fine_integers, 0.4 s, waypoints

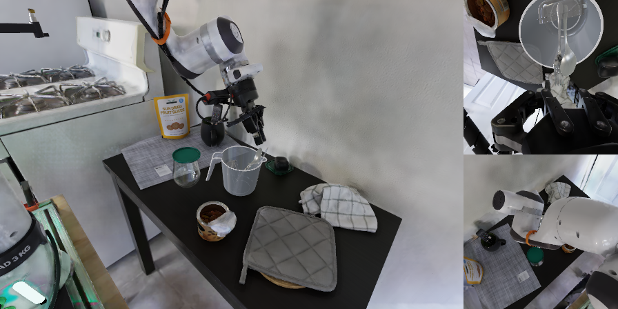R 583 -93 181, -2 -55 -83, 89 37 -27, 36. Camera 104 -442 507, 60 58 -54, 71 -70 3
58340,-9264,18138,14452,23529,-7277,3564

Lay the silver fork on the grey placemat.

58904,-11134,14932,14373,23473,-7173,3617
